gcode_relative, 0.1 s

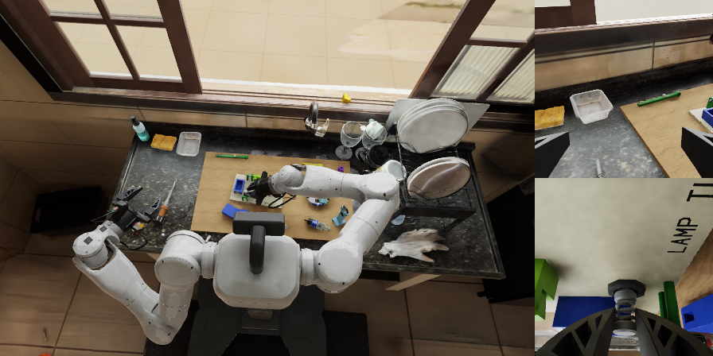R 366 78 57, 9 70 -71, -99 12 0, 15. L 256 412 215, 88 -38 -28, -39 -92 -1, 90. Camera -178 -25 1209, 47 2 -88, 6 -100 1

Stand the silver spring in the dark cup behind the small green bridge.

T1 G91 G1 X0.0 Y-0.2 Z-0.7 A0.0 B0.0 C0.0 S29.9
